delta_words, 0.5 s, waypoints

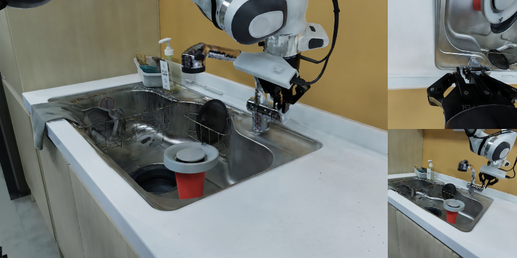R 217 282 795, 15 93 34, -70 -15 70, 22. Camera 663, 0 40 92, 100 0 0

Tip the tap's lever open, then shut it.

R right 32 down 18 near 16 tipaway 0 open 1
